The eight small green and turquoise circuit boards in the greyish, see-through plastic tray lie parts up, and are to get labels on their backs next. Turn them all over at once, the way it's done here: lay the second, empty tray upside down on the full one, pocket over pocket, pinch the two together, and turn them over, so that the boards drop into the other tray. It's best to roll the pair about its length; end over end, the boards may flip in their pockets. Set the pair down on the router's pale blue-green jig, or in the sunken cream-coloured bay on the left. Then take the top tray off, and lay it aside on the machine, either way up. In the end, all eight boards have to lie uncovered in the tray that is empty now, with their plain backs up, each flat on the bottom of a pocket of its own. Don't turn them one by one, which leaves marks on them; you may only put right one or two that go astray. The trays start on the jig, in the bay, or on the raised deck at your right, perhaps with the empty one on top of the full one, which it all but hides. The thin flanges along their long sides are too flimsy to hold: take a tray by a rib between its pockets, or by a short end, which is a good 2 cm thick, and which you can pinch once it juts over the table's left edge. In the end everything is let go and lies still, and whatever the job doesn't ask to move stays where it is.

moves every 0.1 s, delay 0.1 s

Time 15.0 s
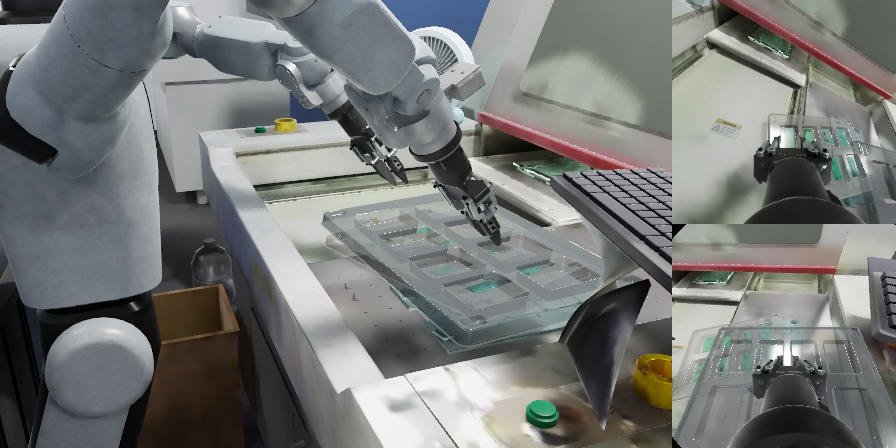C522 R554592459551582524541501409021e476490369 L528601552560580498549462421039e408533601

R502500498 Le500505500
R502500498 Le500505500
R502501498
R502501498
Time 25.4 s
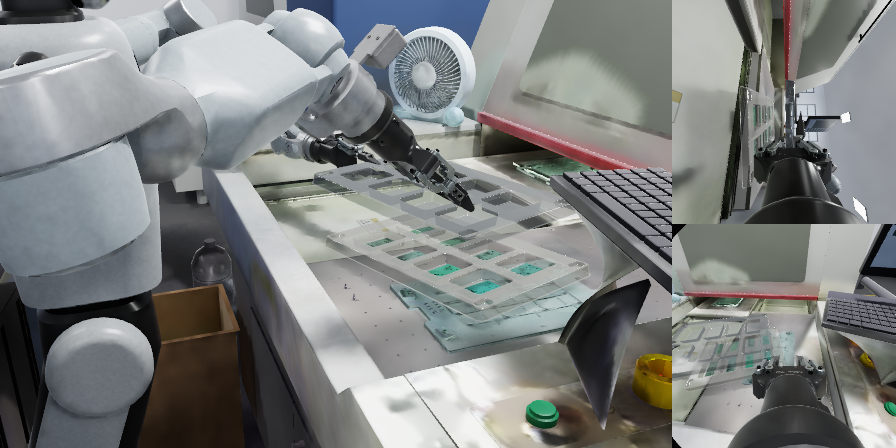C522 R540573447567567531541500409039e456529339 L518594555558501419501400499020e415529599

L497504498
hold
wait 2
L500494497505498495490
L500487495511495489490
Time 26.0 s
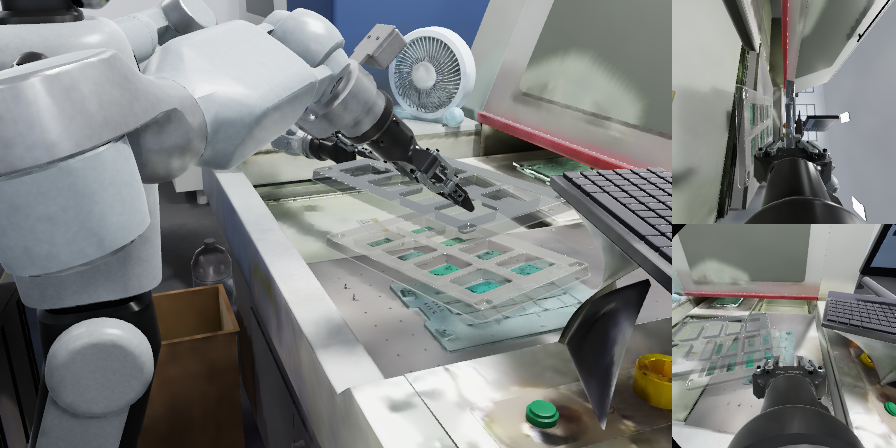C522 R540573447567567531541500409039e456529339 L518593555559502419500400498020e413527599

L499482493512494486490
L497484491512495487490
L497485490512495487490
L498483491513495486490
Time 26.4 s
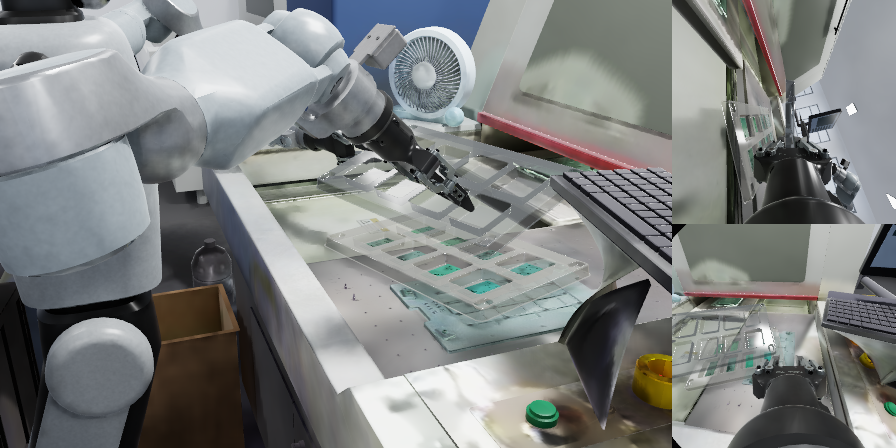C522 R540573447567567531541500409039e456529339 L518588553566505425482404479020e404523601

L498484490513495487490
L498483491512495487490
L498483490512496486490
L498484491512495486490
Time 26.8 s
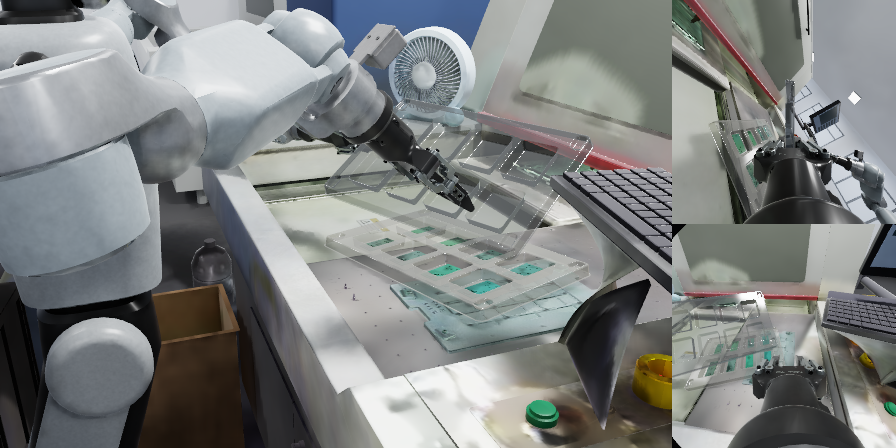C522 R540573447567567531541500409039e456529339 L518582551573505432467415459020e394521602

L498485492513495487490
L498487492513496487490
L499489493513498487490
L499492494514498487490
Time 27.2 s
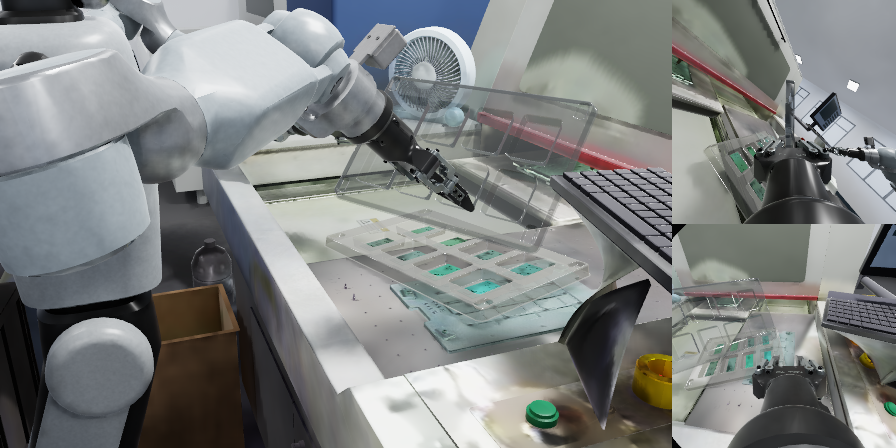C522 R540573447567567531541500409039e456529339 L518576549578503437455433441020e387522602

L500495497515498487490
L499497497515499488490
L500498498515499488490
L500498498515500488490
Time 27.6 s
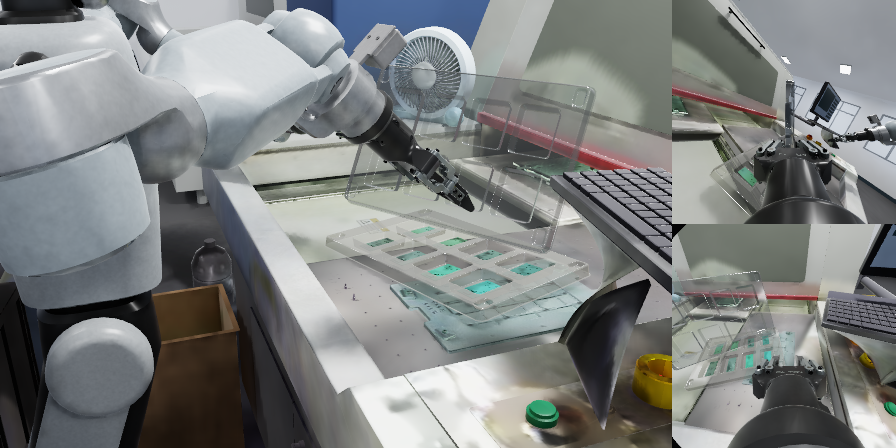C522 R540573447567567531541500409039e456529339 L518574548580502440446457428020e385522602

L500500498515500489490
L501499498516500488490
L501499497516500488490
L501499498516500488490e496507501
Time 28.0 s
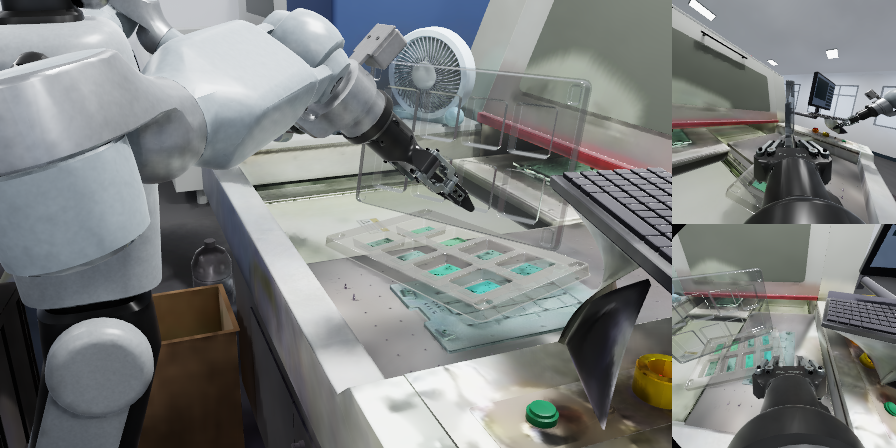C522 R540573447567567531541500409039e456529339 L519574548580501440441485421020e385521602

L500499498515500488490e493510501
L501497499514499488490
L501497498515499488490
L501498498516500488490
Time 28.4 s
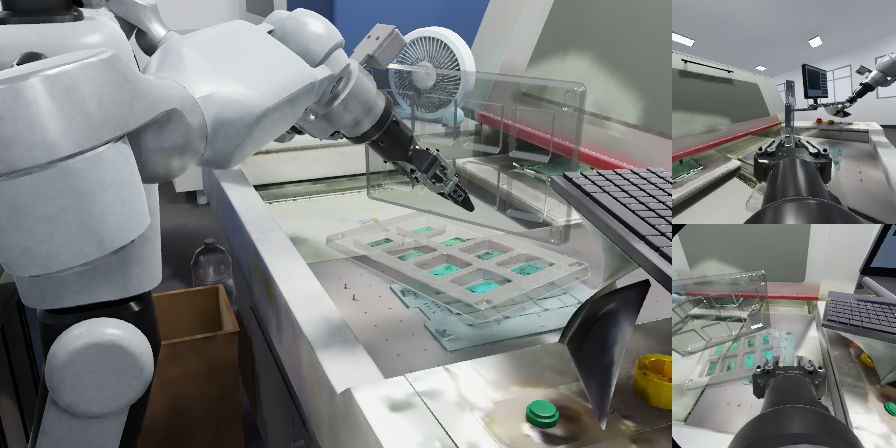C522 R540573447567567531541500409039e456529339 L519574548581501441442513420020e384523602

L500499498516500488490e494511501
L501499498515500488490e492514502
L501497499514499488490
L501497498515500488490
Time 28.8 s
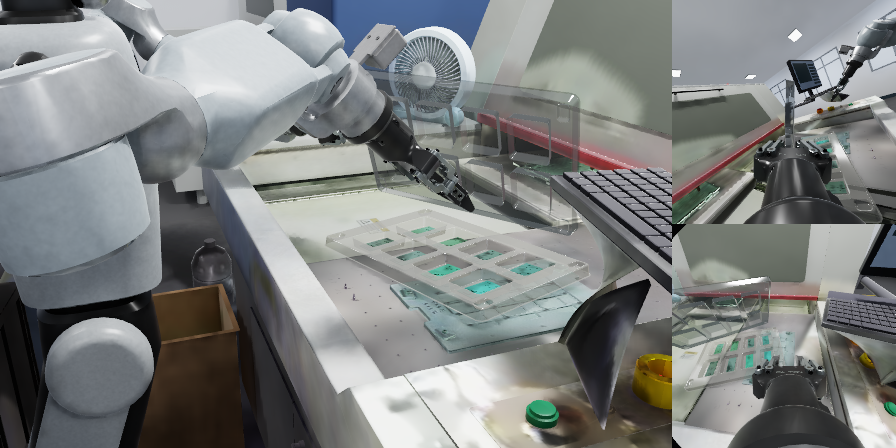C522 R540573447567567531541500409039e456529339 L519574547581501442446541426020e382526602

L500500499515500488490
L501502500515500488490
L501505501515501488490e500511501
L501507502516501488490e500512501
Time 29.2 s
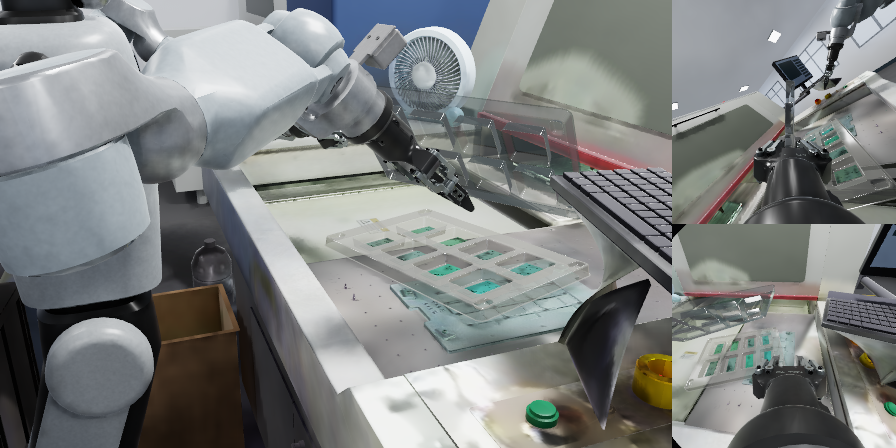C522 R540573447567567531541500409039e456529339 L519575546581500441455566439020e382527602

L502509505516500487490
L502509504515500487490
L502513503515501488490
L502512504515501489490
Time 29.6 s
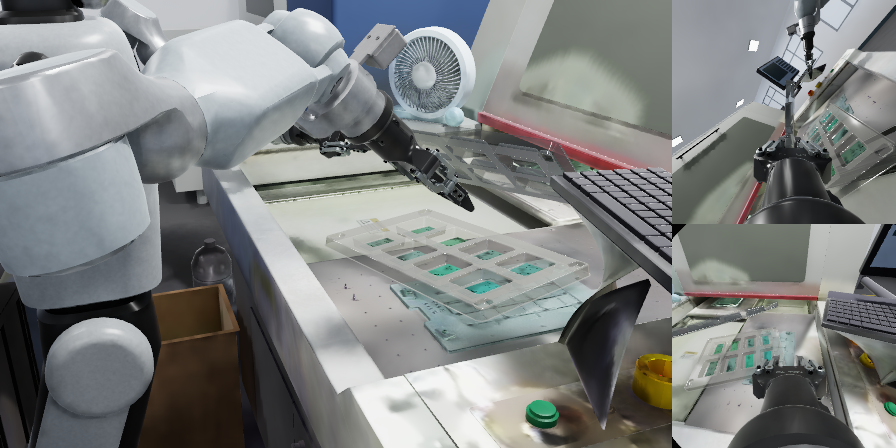C522 R540573447567567531541500409039e456529339 L519578547580499440469585457020e384531603

L502512505516500489490
L502512504516500488490
L500514504514503488490
L498516505512506489490
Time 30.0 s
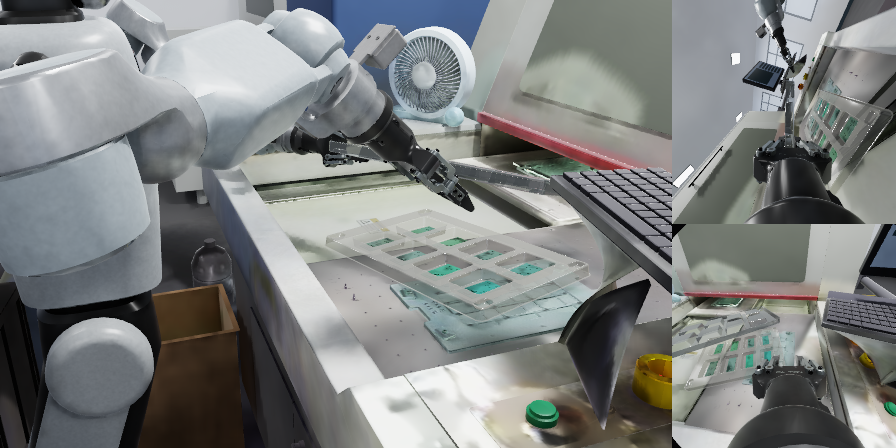C522 R540573447567567531541500409039e456529339 L519583548579499439484596478020e387532603

L497520509510508491490
L496520509507509494490
L497516509505508496490
L498512508504507496490
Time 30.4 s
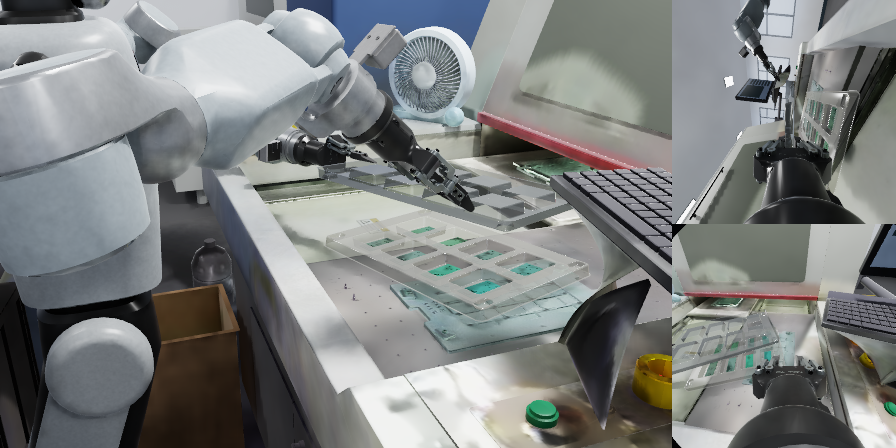C522 R540573447567567531541500409039e456529339 L517591550571498429494599492020e394534603

L498510507503506497490
L499509506502505498490
L499507504502504498490
L499505503502503498490
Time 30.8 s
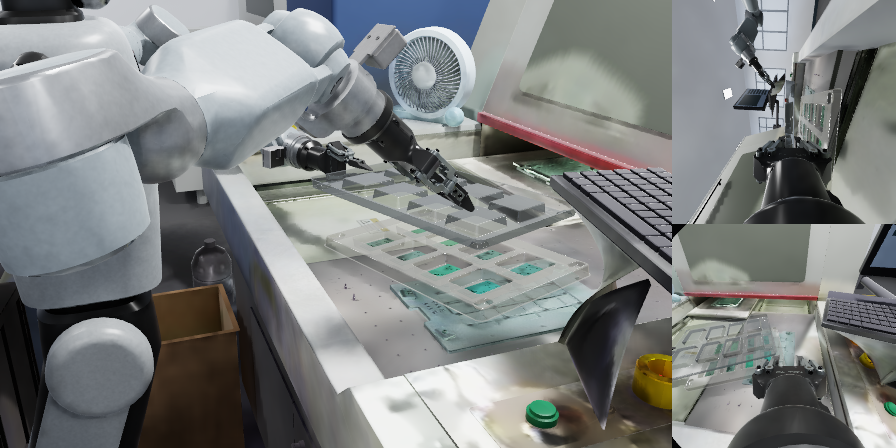C522 R540573447567567531541500409039e456529339 L515595552564498423497600496020e400536603

L499504503501503499490e514495498
L500504502e516493497
L499506502502503499490
L498506502502503499490
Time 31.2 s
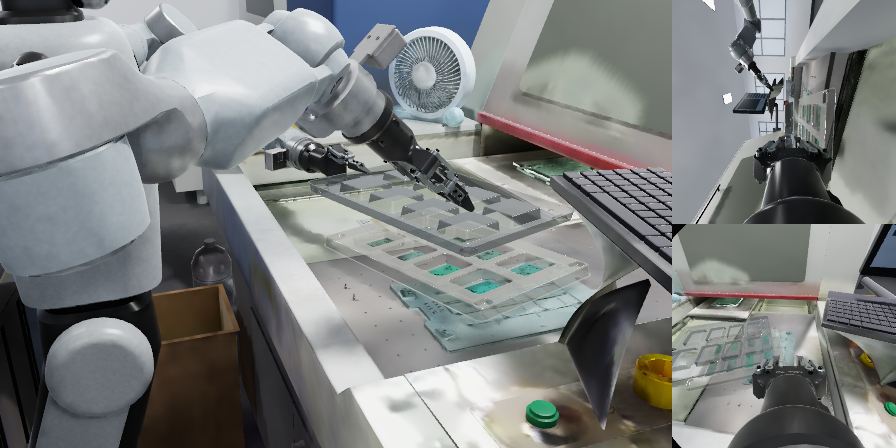C522 R540573447567567531541500409039e456529339 L515597552561498421499600497020e405535602

L500503502
hold
Le506497499
Le506497499
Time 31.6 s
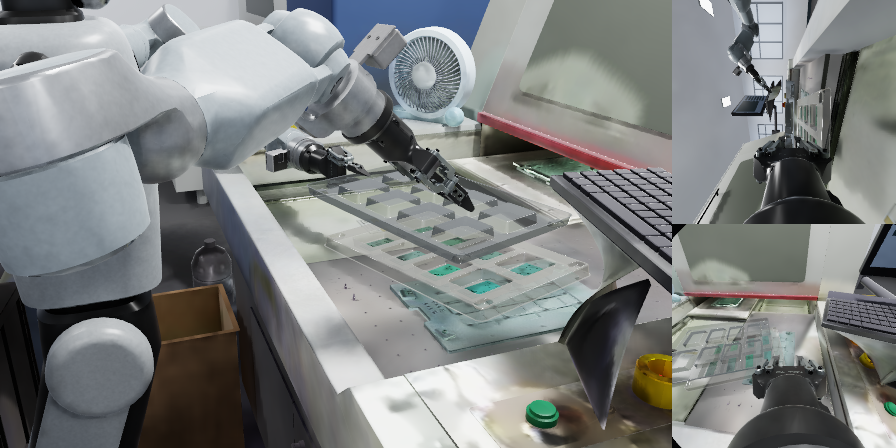C522 R540573447567567531541500409039e456529339 L514598553560499420499600499020e406535602

hold
hold
hold
hold
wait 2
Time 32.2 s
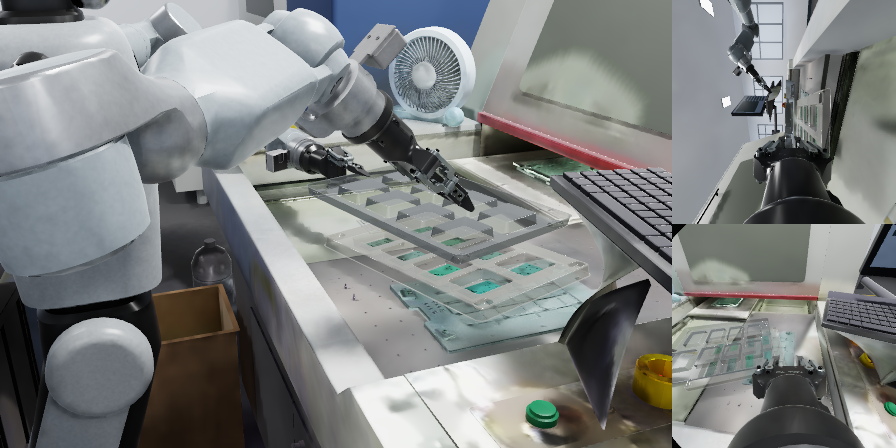C522 R540573447567567531541500409039e456529339 L514598553560499420499600499020e407535601

hold
L502513502
L503527503
L502533503500500500490
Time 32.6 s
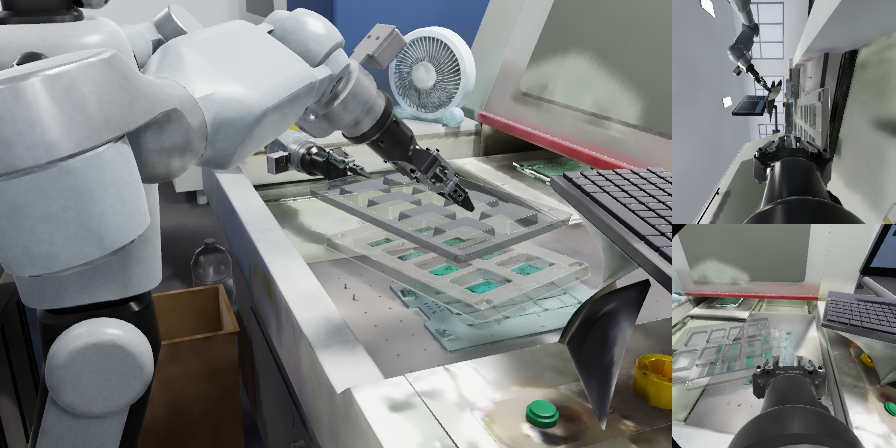C522 R540573447567567531541500409039e456529339 L515601553560499420500600498020e409536601

L503527504
L503517503
L502511502
L501507501
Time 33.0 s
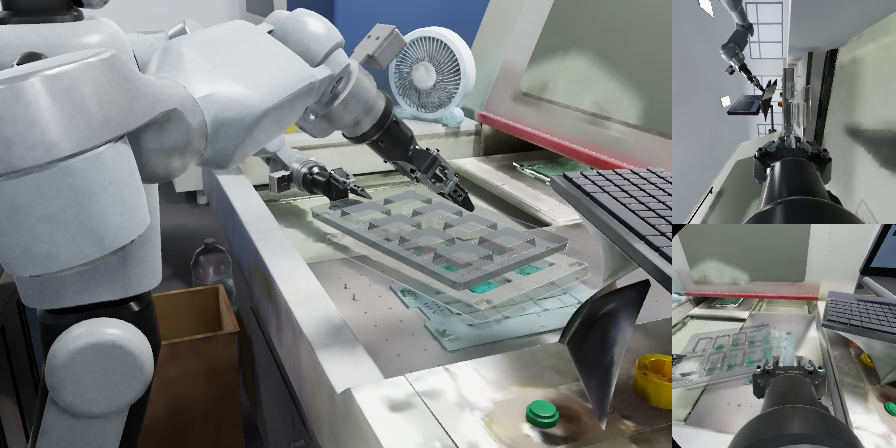C522 R540573447567567531541500409039e456529339 L516610554560498420500600498020e415542599

L500508499
L500504499500500500525
L500501499500500499525
L500500500500500499520
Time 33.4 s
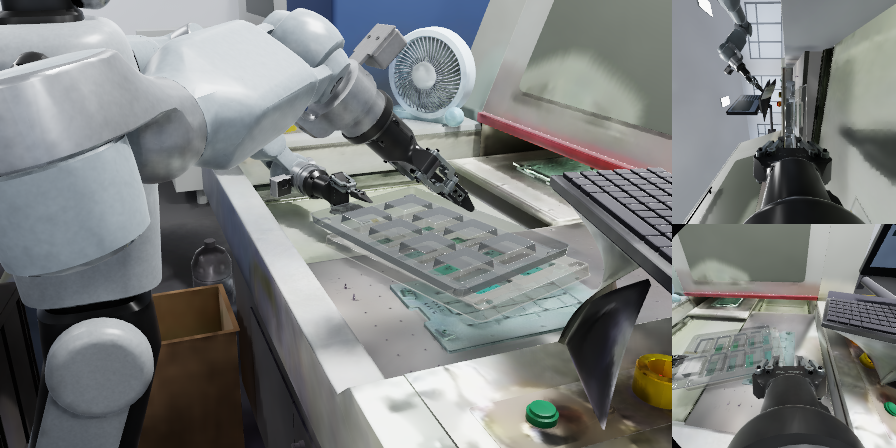C522 R540573447567567531541500409039e456529339 L516612554560498420500600498030e417543599

L499501500500500500506
hold
hold
hold
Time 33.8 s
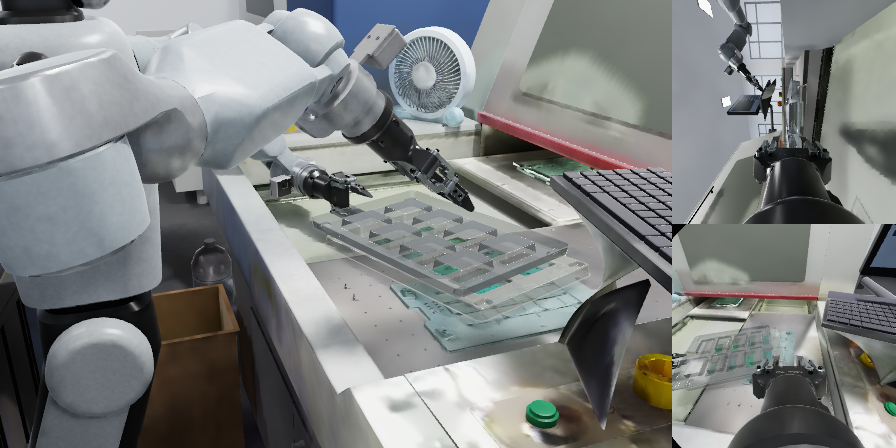C522 R540573447567567531541500409039e456529339 L516612554560498420501600498043e417544599

L500506499500500500513
L500511500500500500513
L500513500500500500521
L501512501501500500515
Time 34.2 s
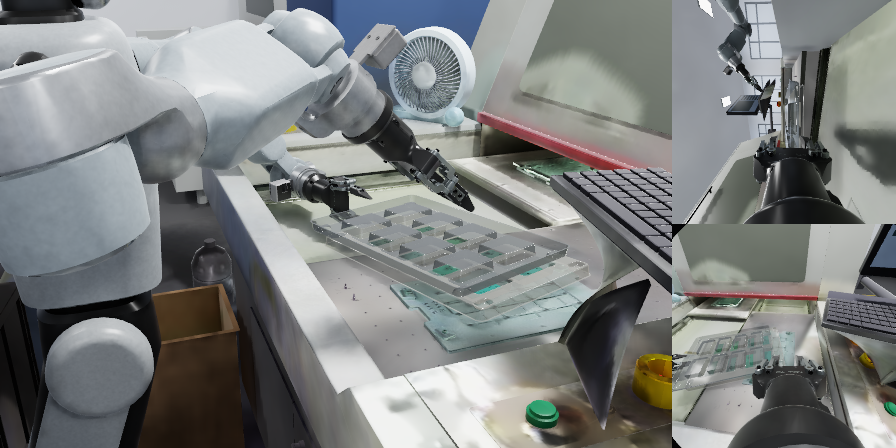C522 R540573447567567531541500409039e456529339 L516615554560498420501600498055e418545598

L501508500501500500509
L501503500
L503500488
L506500476
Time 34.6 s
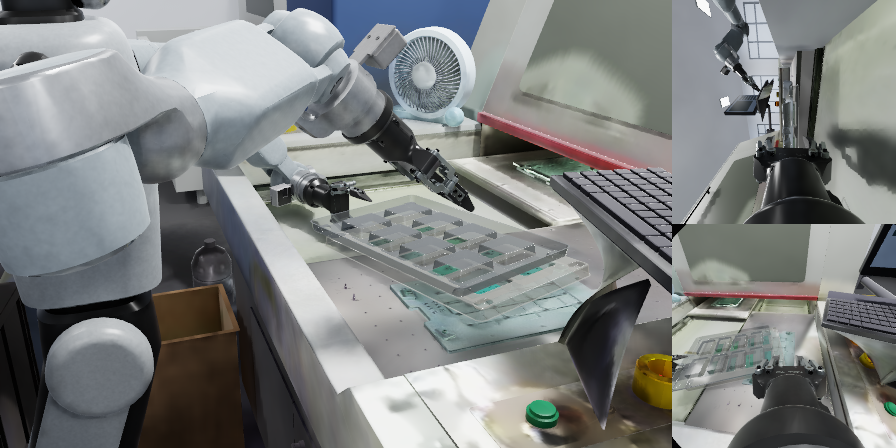C522 R540573447567567531541500409039e456529339 L516618554560499420501600499067e419547597

L507498468e510495497
L508498468e512495496
L507501475
L507501481
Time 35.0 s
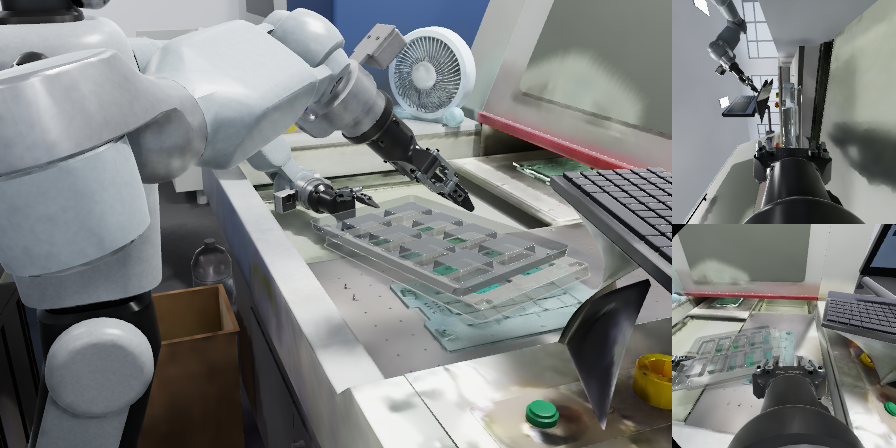C522 R540573447567567531541500409039e456529339 L519617543560498420501600499067e422545596

L508500486
L509499486
L510499486
L510499486
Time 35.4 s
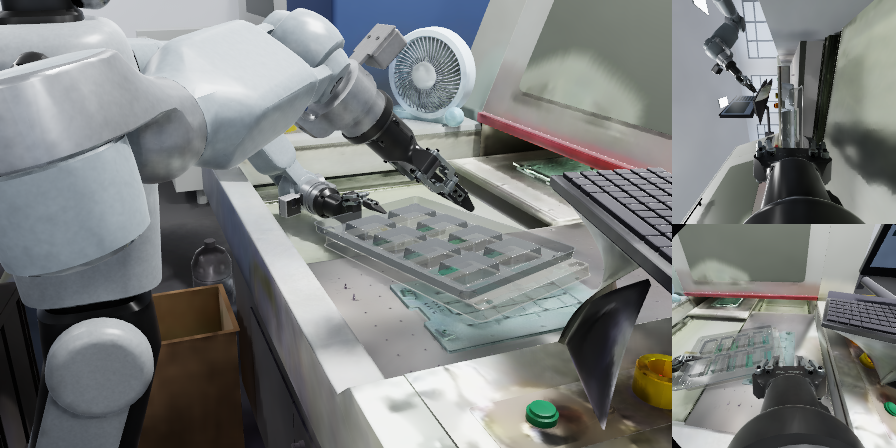C522 R540573447567567531541500409039e456529339 L523617537560499420501600499067e425546595

L509499486e514497494
L509500486e515497493
L504497491500501500483
L500494497500501501483
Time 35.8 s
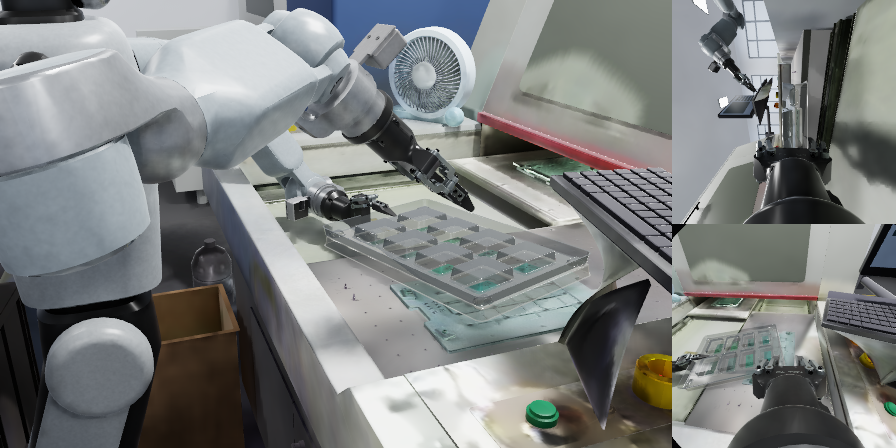C522 R540573447567567531541500409039e456529339 L526617532560498420501600498065e429545593

L500494500500500500460
L500497501500500500460
L500499500500500500460
L500499501499500500461
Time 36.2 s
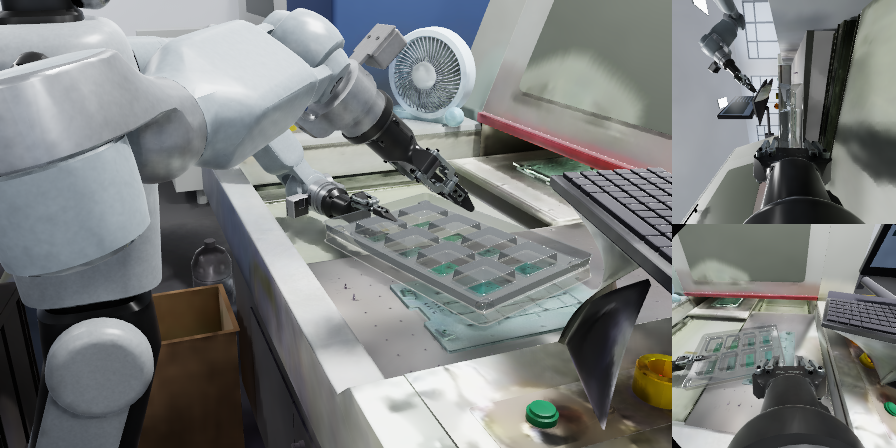C522 R540573447567567531541500409039e456529339 L526616531559499420500600499040e429544593

L501498501499500500460
L501498501500499500460
L501492500
L500486500
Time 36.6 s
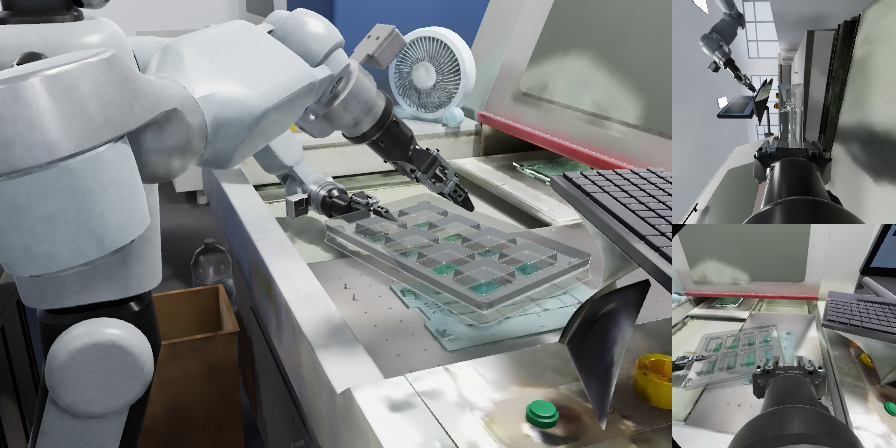C522 R540573447567567531541500409039e456529339 L526615532560499420500600499040e428543594

L500479500
L500474500
L500470499
L499469499
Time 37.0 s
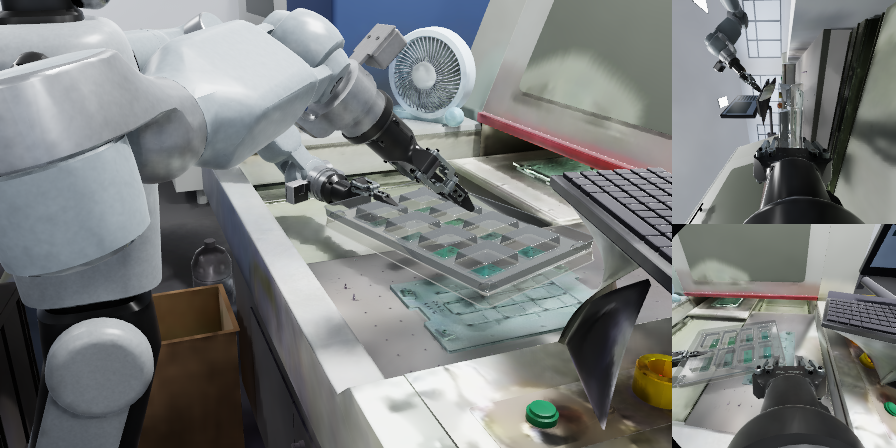C522 R540573447567567531541500409039e456529339 L527607532560499420500600499040e425538595

L498481499
L499493499
L499501499e504499498
hold
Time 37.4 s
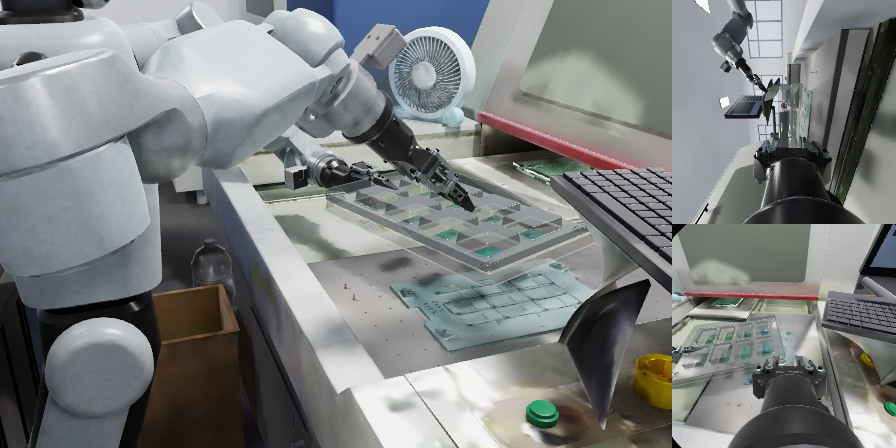C522 R540573447567567531541500409039e456529339 L526600532560499420500600499040e422533597

hold
hold
hold
hold
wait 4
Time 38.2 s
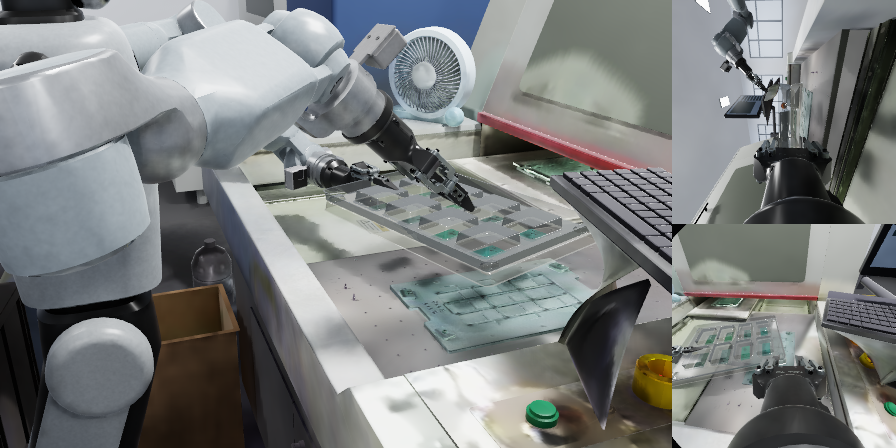C522 R540573447567567531541500409039e456529339 L526600532560499420500600499040e422532597

hold
L501492503495496505490
L503483506491492510490
L501480506489491512490
L500480504488492512490
L498482503488493512490
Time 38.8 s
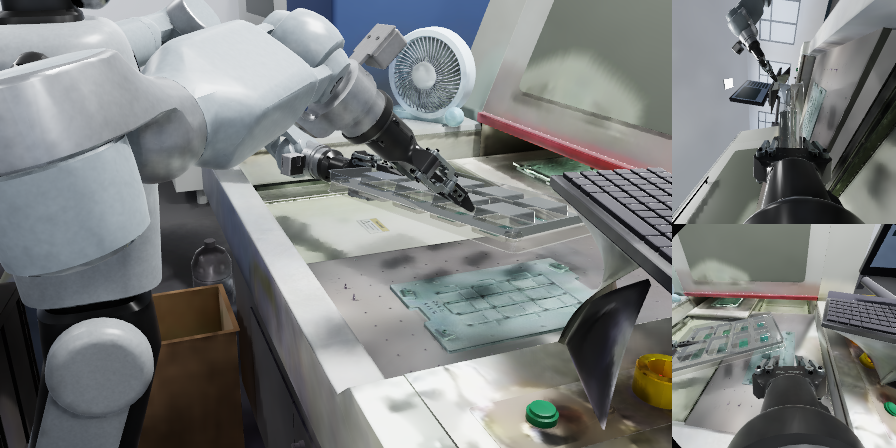C522 R540573447567567531541500409039e456529339 L528594535569498428488598485040e417529598

L499481502488494512490
L498483500487497512490
L497483499487498512490
L497485500487499513490
